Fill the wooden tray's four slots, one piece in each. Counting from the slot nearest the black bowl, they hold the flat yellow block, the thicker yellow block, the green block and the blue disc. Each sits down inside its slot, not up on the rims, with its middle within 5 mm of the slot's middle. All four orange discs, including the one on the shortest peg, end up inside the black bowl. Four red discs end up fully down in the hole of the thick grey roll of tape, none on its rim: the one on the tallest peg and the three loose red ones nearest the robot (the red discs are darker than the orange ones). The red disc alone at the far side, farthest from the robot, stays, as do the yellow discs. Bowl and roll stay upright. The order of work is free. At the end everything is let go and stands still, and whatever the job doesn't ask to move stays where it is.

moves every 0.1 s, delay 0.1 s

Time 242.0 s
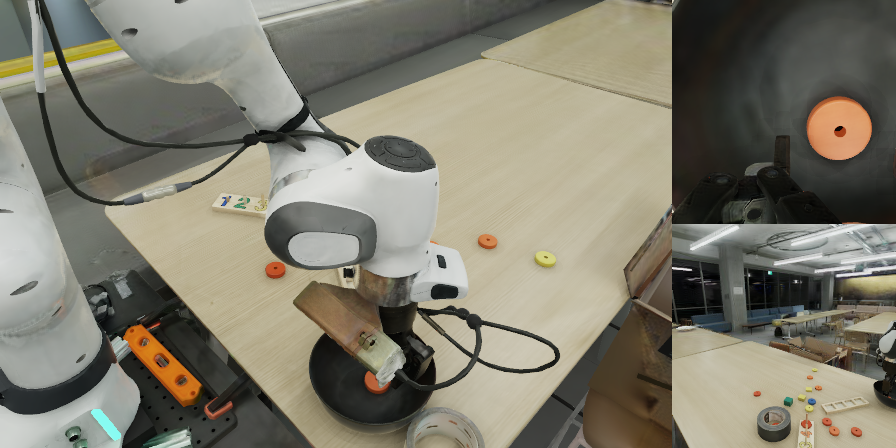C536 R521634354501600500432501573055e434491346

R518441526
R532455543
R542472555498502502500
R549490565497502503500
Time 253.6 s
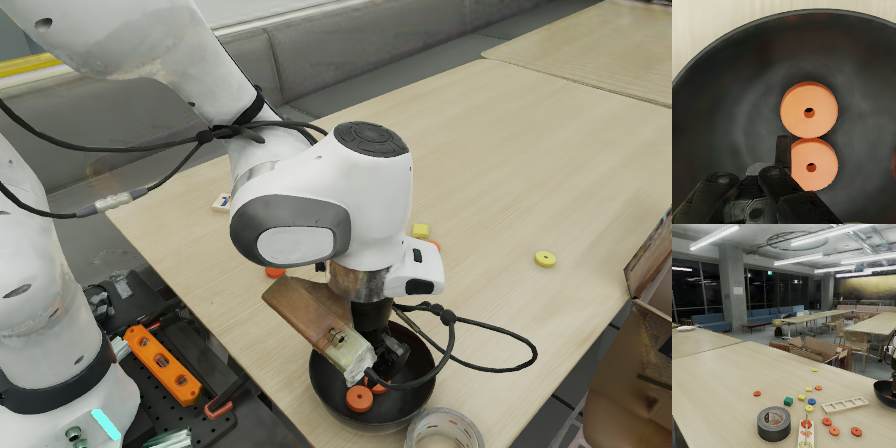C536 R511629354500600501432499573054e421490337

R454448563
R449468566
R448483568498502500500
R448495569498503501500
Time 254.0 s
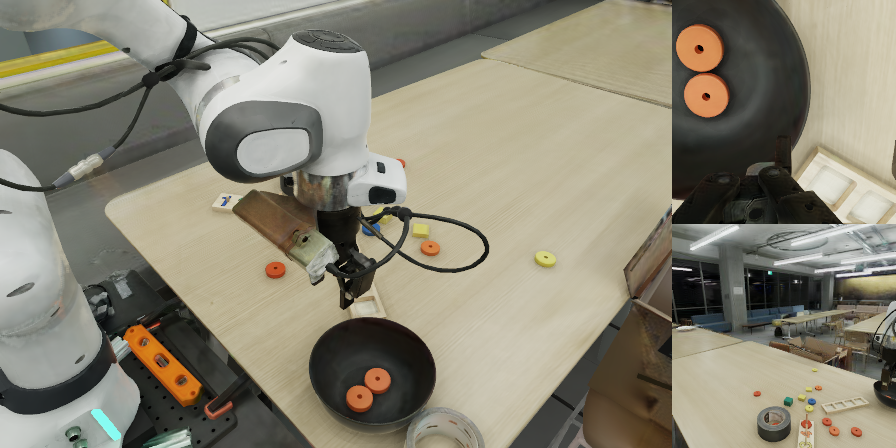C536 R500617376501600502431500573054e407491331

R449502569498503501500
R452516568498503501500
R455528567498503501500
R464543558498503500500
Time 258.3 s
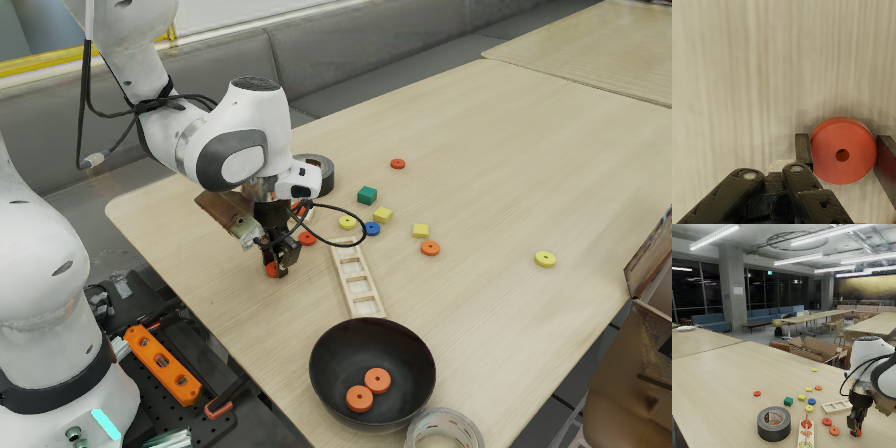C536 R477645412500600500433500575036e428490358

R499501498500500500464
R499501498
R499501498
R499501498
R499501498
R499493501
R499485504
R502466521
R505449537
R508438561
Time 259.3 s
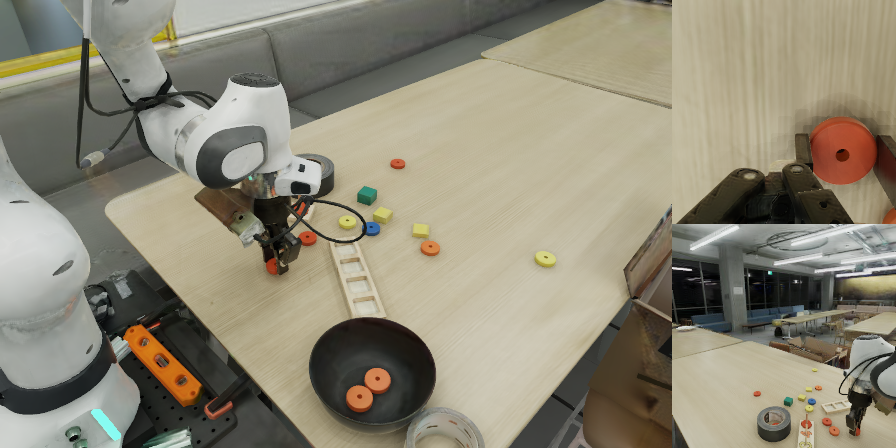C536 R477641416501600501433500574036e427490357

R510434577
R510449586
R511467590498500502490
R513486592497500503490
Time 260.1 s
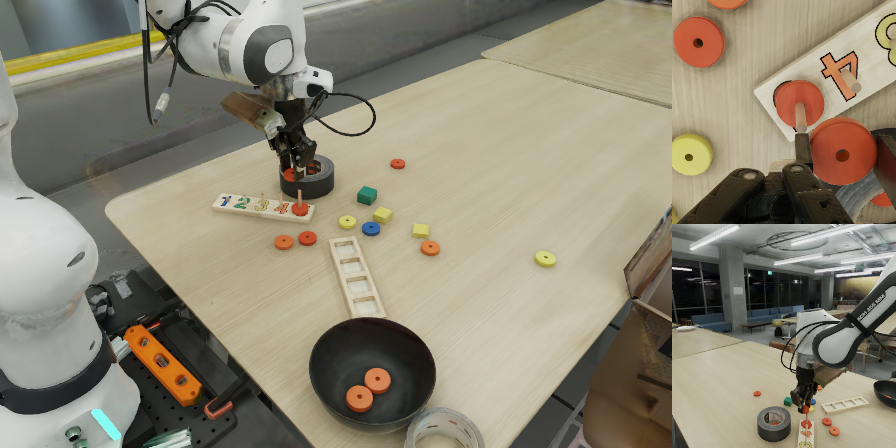C536 R483623466502600503432499573036e434496374

R517516576496500502490
R514520553496500502490
R510522535497501501490
R507513518497501501490
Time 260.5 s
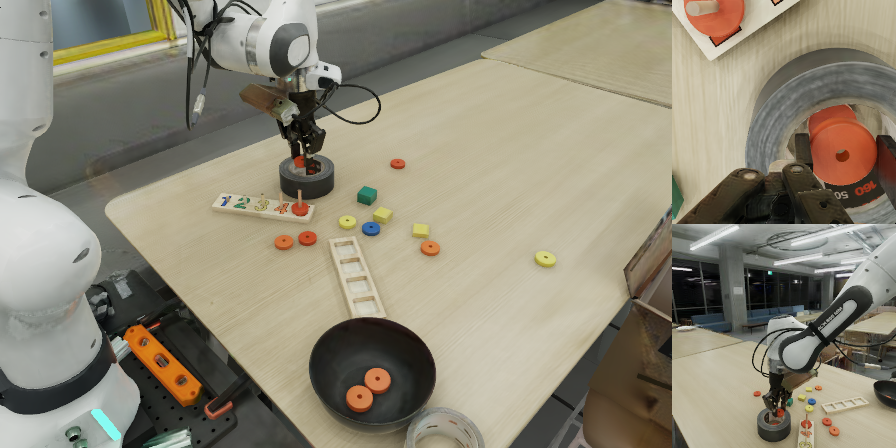C536 R486631484501600502431499573036e441505388

R506502509
R505493506
R504488504
R503488502
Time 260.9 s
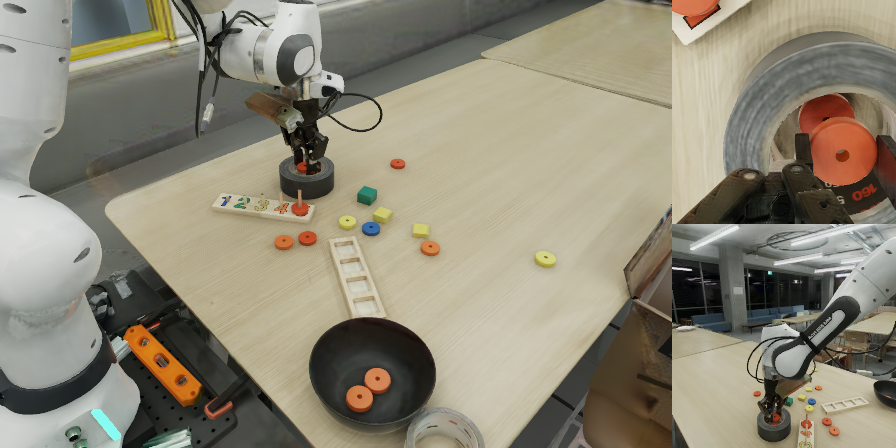C536 R487634486501600501431499573036e443508392

R502489501
R501491499
R501494499
R500496498
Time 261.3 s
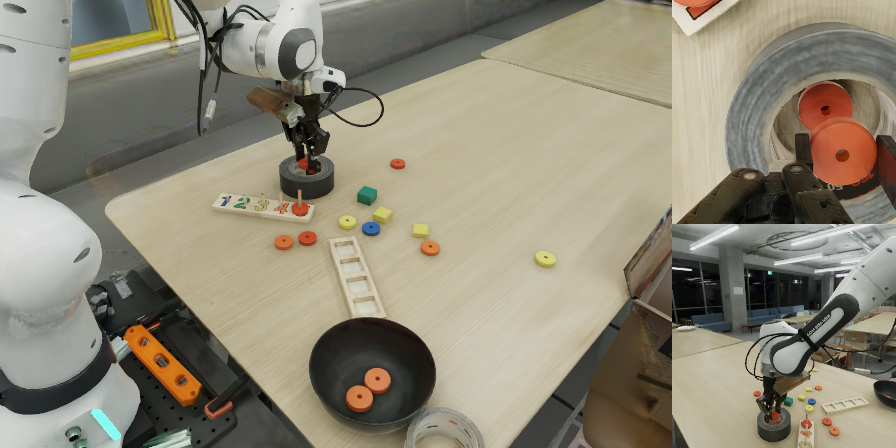C536 R488632487501600500432500573036e443508392

R499498498
R499499498
hold
hold
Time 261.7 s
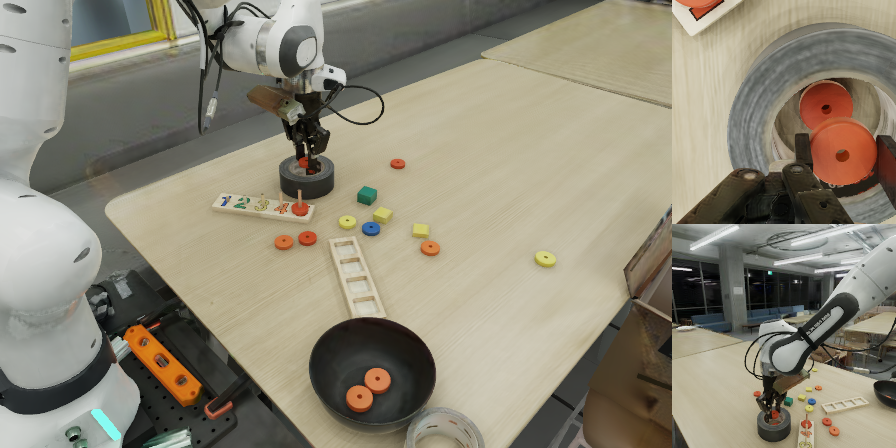C536 R488631487500600500432500573036e443508392

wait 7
R500505500
R501510502
R502517503
R502524504
R502527505
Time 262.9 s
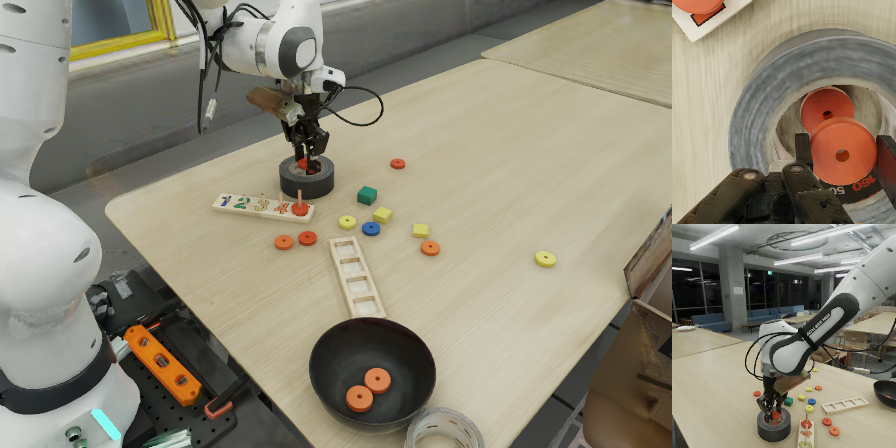C536 R487633486500600498432501573036e443509392

R503527506
R503522506
R503516506
R504511506
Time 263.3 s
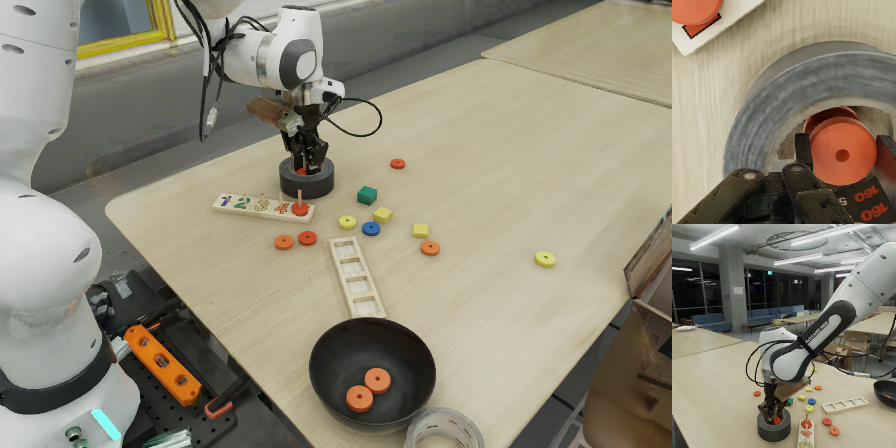C536 R486638485499600497432501573036e444510394

R504508507
R505506507503500499514
R505506507503500499505
R504506506502500499505
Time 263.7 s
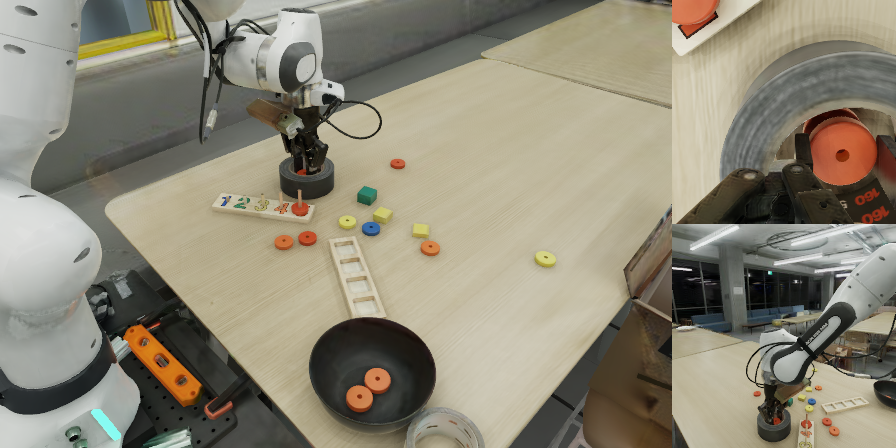C536 R487639486500600499432501573041e444511394

R503506504
R502504502
R502501501
R502499501
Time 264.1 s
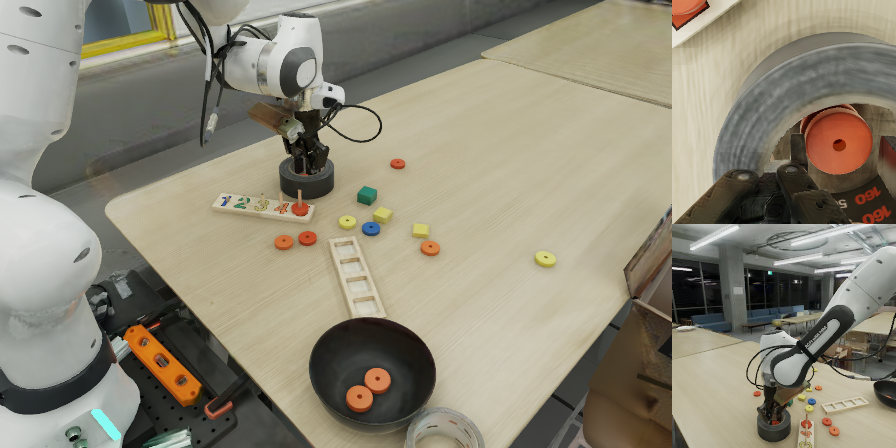C536 R487641486500600500432500573040e445511395

R501498501
R501498501
R501498501
R500498501
R499490499
R498481496
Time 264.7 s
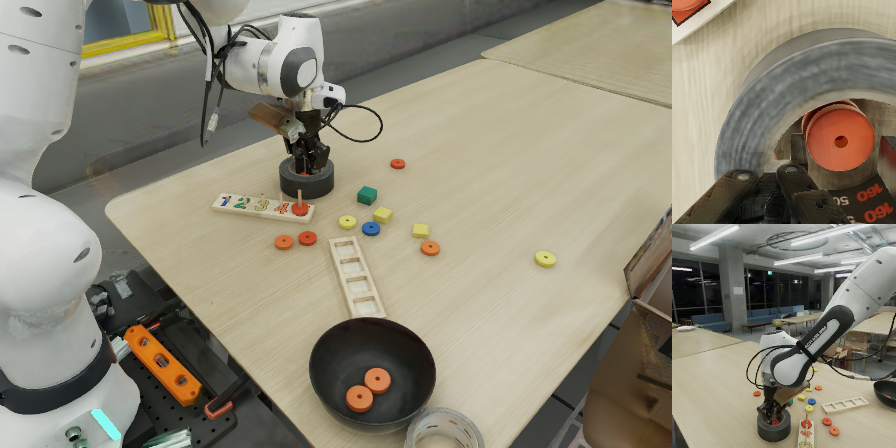C536 R488640487500600500432500573040e444511394

R497463495
R496448494
R496443490498501501514
R495445487498502502514
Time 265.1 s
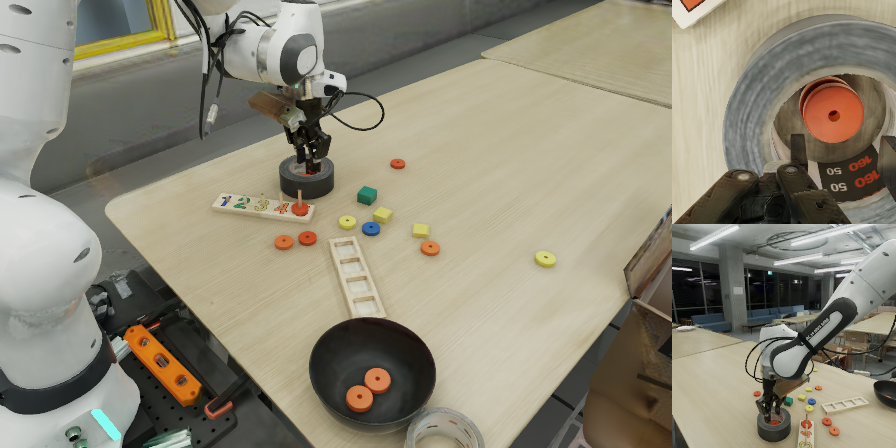C536 R489630488502600502432500573043e443508391

R492463468498507502511
R490480449498513503500
R487493427498518503500
R484499412499521503500
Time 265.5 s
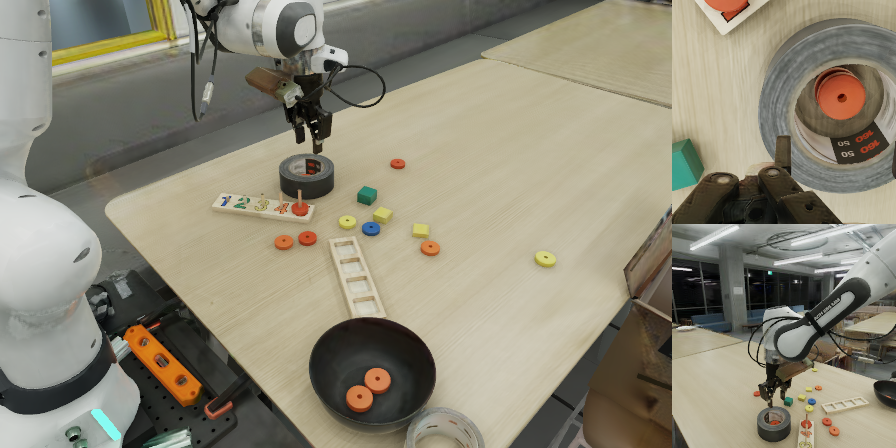C536 R490621479502600499439502579055e439502383

R484500419501519503500
R483501431502516502500
R483514454502511502500
R485527472502507502500
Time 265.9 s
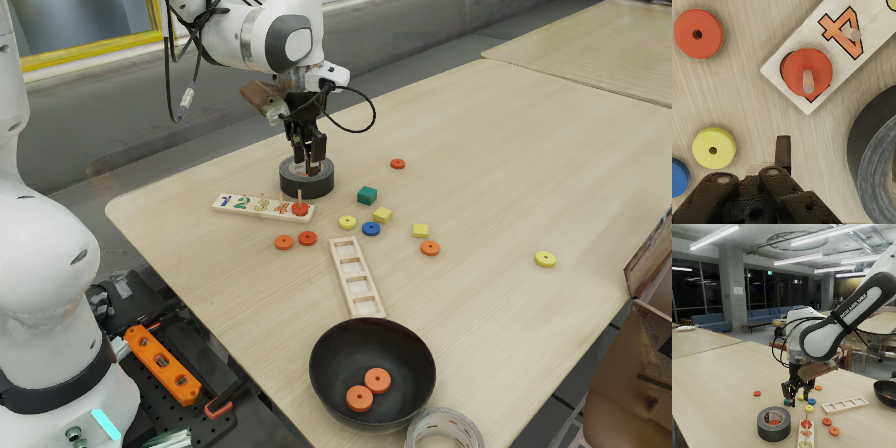C536 R489622459502600498452503588055e435496375

R487533486502504502500
R490535493502503502500
R493525497501502502500
R495516498
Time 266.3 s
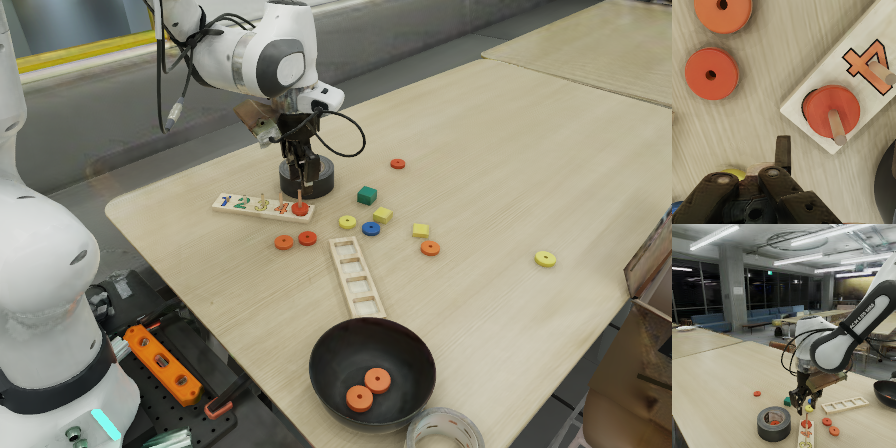C536 R486631456501600499453502588055e435496374

R496508499
R496503499
R496502499
R496502499
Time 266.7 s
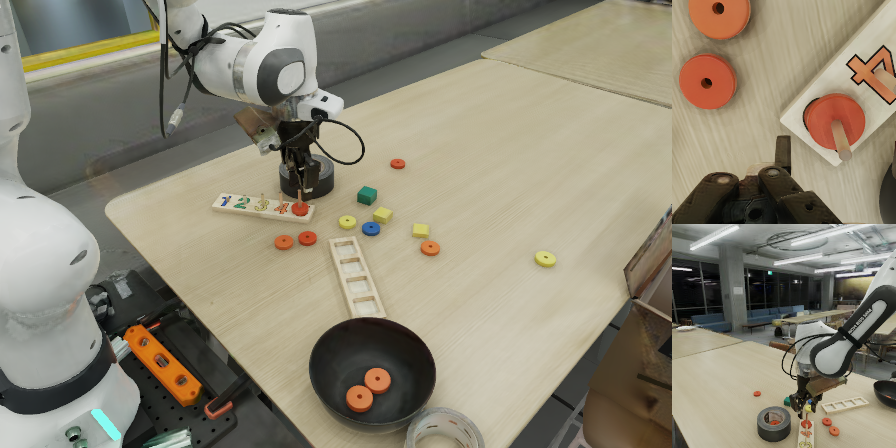C536 R486632456501600499454502589055e436497375

R496502499
R497502499
R498501499
hold
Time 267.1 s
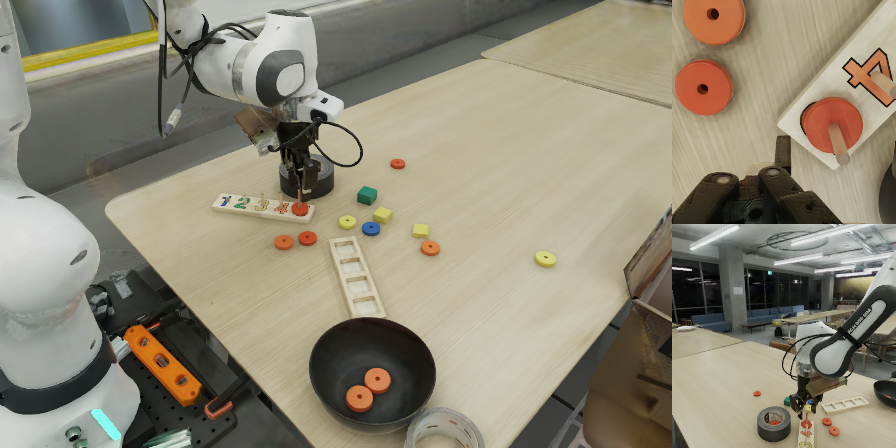C536 R486633456500600499455501589055e436497375

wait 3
R501504502
R502508503
R501517503
R501524503
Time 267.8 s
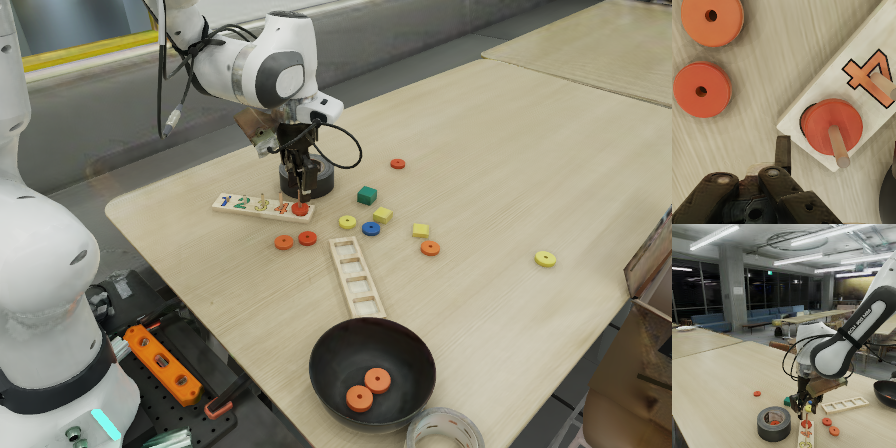C536 R486634456500600500455500589055e436497376

R500526502
R499525501
R499518500
R499512500
